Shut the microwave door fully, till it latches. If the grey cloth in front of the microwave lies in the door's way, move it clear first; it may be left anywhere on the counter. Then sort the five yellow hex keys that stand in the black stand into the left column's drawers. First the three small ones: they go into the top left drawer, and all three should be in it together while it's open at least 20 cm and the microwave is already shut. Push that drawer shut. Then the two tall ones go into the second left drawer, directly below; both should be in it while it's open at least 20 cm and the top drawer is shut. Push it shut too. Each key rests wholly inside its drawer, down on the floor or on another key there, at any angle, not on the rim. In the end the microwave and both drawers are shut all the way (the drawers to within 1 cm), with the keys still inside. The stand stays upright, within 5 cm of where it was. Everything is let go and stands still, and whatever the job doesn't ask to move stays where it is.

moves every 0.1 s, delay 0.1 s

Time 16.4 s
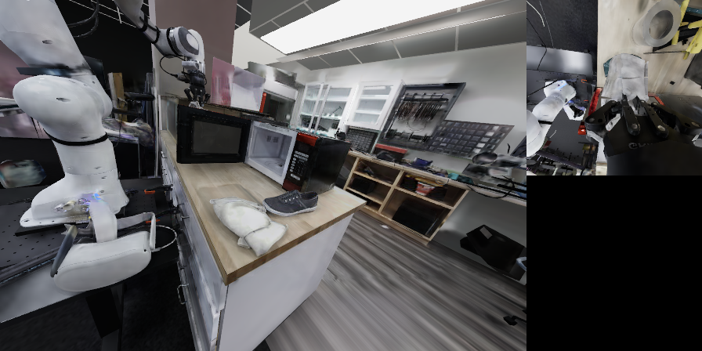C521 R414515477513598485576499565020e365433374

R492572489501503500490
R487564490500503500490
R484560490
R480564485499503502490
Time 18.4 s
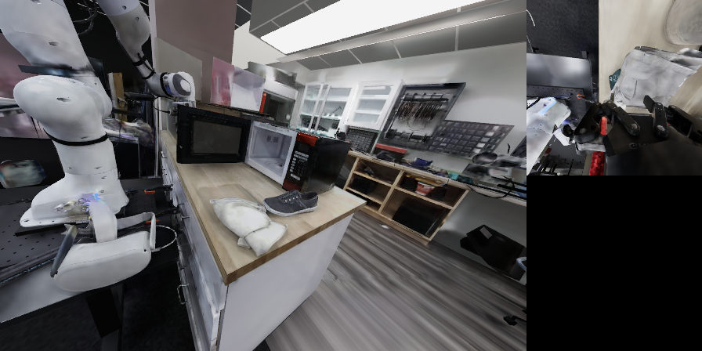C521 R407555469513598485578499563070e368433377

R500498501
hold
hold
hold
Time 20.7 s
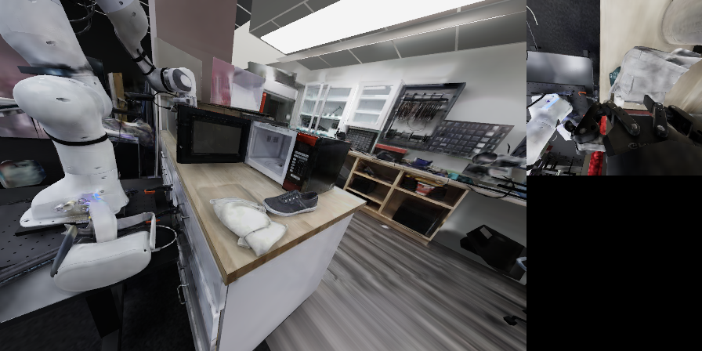C521 R407545469513598483577501563070e365433375

R533426495503505500464
R550439495503507501467
R561453496503507503477
R560468494502506504486
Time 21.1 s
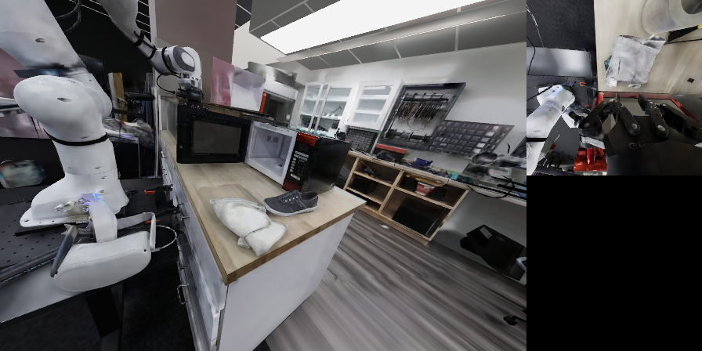C521 R419524468514598485580497559039e360434371

R555479492501504503495
R543488489500501502500
R533493486500498502500
R525497480500495501500
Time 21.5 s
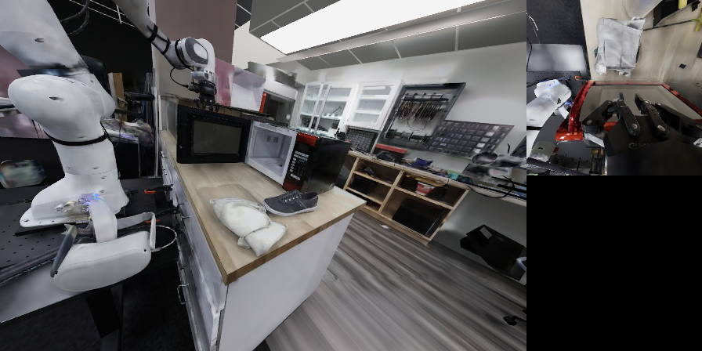C521 R434518464511598486582499557034e363433372

R521499474500492501500
R522501465500487500500
R523502456500483499500
R525502451500479498500
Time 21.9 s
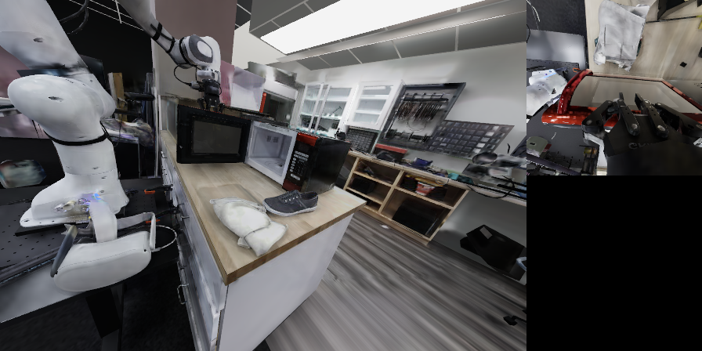C521 R440517457510599486575502566034e362433370

R528503448501475497500
R532503449502473497500
R534504451502471497500
R538505455502470497500
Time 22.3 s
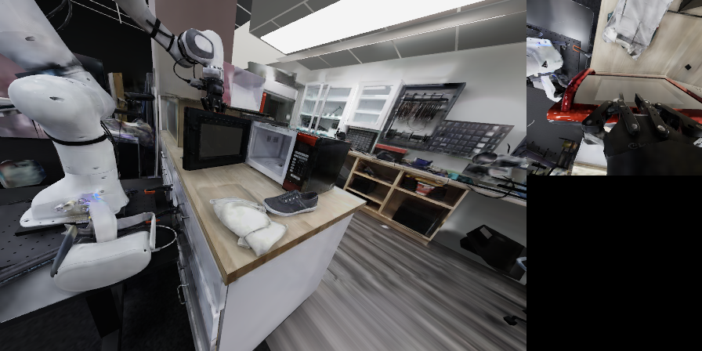C521 R450516442513599489556502583034e358434365

R541506458502470497500
R544506462502470498500
R547506466502470498500
R550506471502470498500
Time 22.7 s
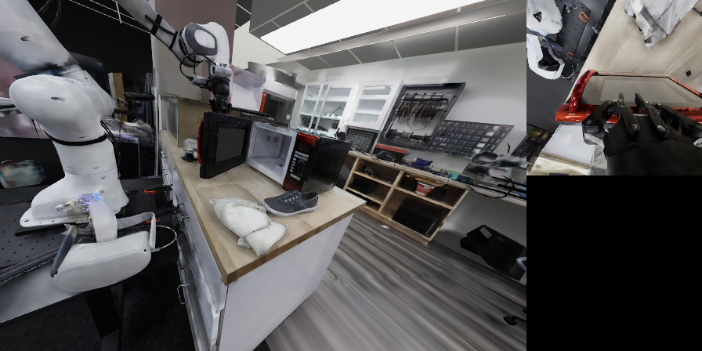C521 R463516429516599494528501596034e357434361

R554507476502470498500
R558508484501470498500
R562509489500469499500
R566507497500469499500
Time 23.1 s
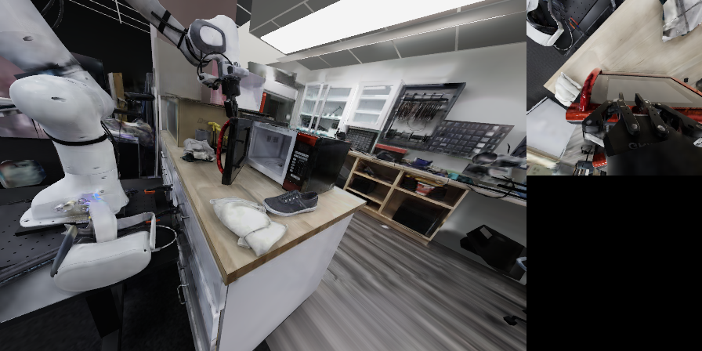C521 R477516421518598501498500600034e363433360

R570506502500469499500
R572506508500470499500
R573506513501470500500
R565507517501474500500
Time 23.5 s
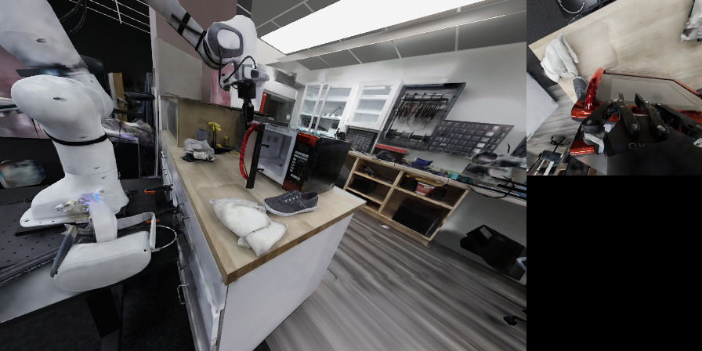C521 R495516419517598505468501595034e376432363

R558507518501478500500
R548507519501482500500
R541505520502485500500
R536504521502488500500
